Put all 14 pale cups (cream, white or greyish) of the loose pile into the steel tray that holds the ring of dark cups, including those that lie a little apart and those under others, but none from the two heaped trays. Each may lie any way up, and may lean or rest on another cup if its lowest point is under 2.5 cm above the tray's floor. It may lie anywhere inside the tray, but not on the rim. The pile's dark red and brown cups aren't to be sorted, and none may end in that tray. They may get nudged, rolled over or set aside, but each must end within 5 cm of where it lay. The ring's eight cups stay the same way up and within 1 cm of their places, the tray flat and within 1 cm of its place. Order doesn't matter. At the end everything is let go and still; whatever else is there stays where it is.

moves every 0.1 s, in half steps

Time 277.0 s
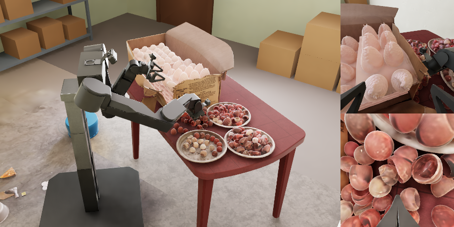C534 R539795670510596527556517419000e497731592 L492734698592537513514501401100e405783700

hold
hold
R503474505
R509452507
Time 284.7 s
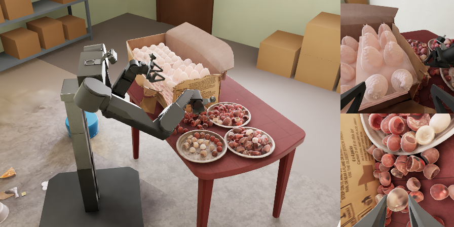C534 R541778668514586549523546414031e496737580 L492734698592537513514501401100e405783700

R486508429494498499500
R491512446
R487514450494498499500
R481514445494496499500
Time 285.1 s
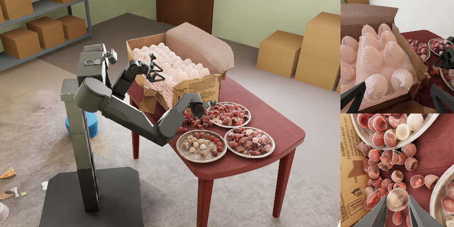C534 R541777657515587548523544413031e495737570 L492734698592537513514501401100e405783700

R484514425492496499500
R493518438492500501500
R489516448494500499500e484516459
R483514445494496499500e480516455
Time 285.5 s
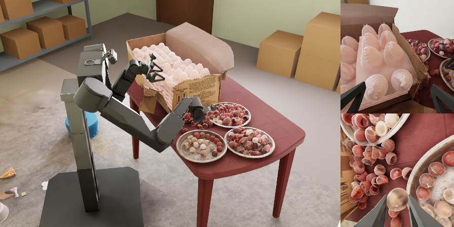C534 R539777644515589544525540412031e493737558 L492734698592537513514501401100e405783700

R481512433
R498508439
R496504443496502499500
R485506445
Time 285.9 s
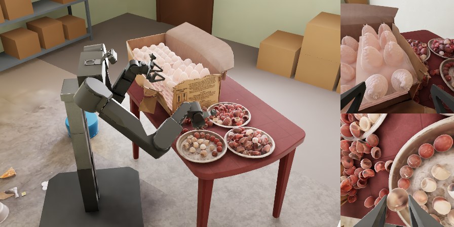C534 R539777632516589542525538411031e490737549 L492734698592537513514501401100e405783700

R485506431496498501500
R494512441494502501500
R493508447
R487506446496498501500
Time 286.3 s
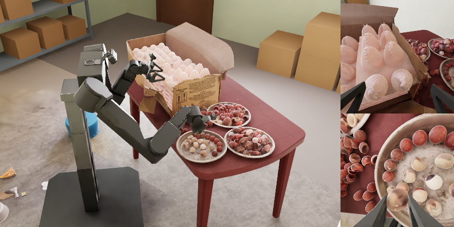C534 R539777621516590540525535410031e488736541 L492734698592537513514501401100e405783700

R486508425
R496508441
R493510447496502501500
R487512446
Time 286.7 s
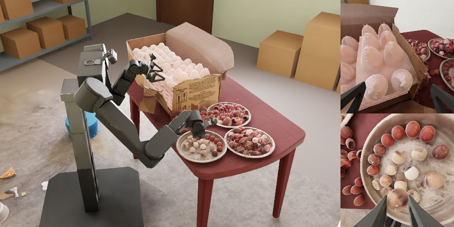C534 R538777609516591538525533409031e483733531 L492734698592537513514501401100e405783700

R486514427496498501500
R495516437494502501500
R495530465
R492544485498500502500
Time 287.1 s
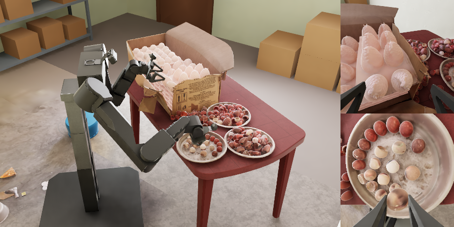C534 R537779598516592536526531408031e479732524 L492734698592537513514501401100e405783700

R489554480
R493548479495500503500
R495538479
R496536483
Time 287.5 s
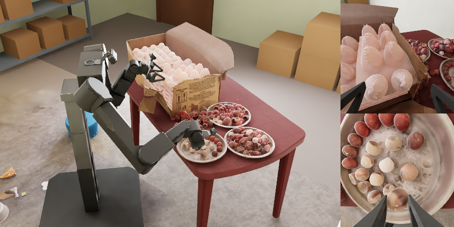C534 R536784597516592536526531409031e477734523 L492734698592537513514501401100e405783700

R495536489
R495536493
R493534495
R492536499
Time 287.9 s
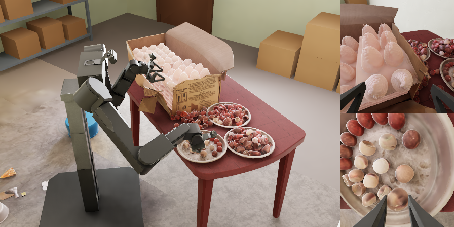C534 R537787595516592535525531408031e476735523 L492734698592537513514501401100e405783700

R492536499
R492532501
R492526501
R492520501
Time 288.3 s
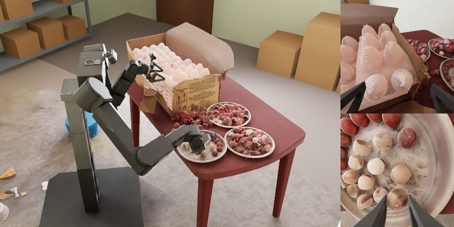C534 R537789594516592535525530408031e476735523 L492734698592537513514501401100e405783700

R492520503497500504514
R492520503498500502508
R492520503498498502505
R489516505
